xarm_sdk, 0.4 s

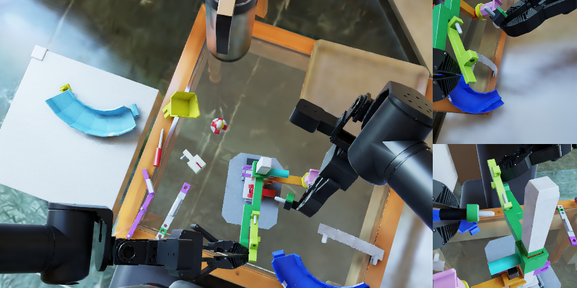R 277 -130 178, -67 20 -72, 71 -12 -69, 15. L 151 -44 157, 23 -87 -43, -97 -26 0, 0. Camera 172 16 1086, 18 6 -98, 31 -95 0
right.set_servo_cartesian([276.8, -130.3, 177.7, -136.0, -3.6, 76.7])
right.set_gripper_position(133)
left.set_servo_cartesian([151.3, -43.8, 156.6, 179.8, -64.7, -74.9])
left.set_gripper_position(0)

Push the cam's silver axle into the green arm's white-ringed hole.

right.set_servo_cartesian([235.2, -144.6, 158.8, -133.3, -0.6, 88.0])
right.set_gripper_position(0)
left.set_servo_cartesian([151.1, -43.9, 156.3, 179.9, -64.7, -75.0])
left.set_gripper_position(4)
